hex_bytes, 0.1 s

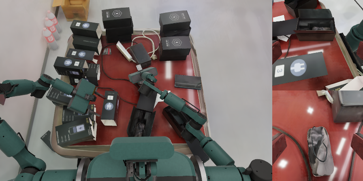R 2 1083 678, -25 76 60, 92 0 38, 75. L -183 935 394, 74 64 -19, -25 0 -97, 86. Camera 1183, -1 89 46, 100 1 0

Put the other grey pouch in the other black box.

7E67F283783A8037B535C800800800800800800008
